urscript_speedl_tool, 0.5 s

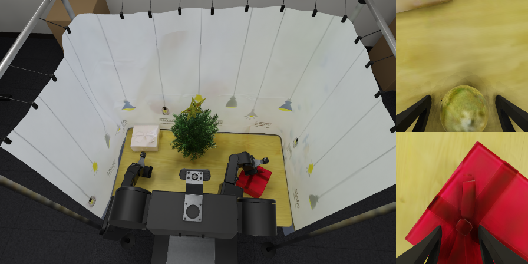R 314 1262 507, 41 91 5, 10 1 -99, 44. L -321 1357 545, 9 91 41, 97 0 -22, 78. Camera 1380, 0 86 51, 100 0 0

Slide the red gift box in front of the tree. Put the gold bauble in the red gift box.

speedl(in_tool([0.001, -0.001, 0.000, 0.00, 0.00, 0.00]), a=5) # right
rq_move(144) # right
speedl(in_tool([0.000, 0.001, 0.000, 0.00, 0.00, 0.00]), a=5) # left
rq_move(55) # left
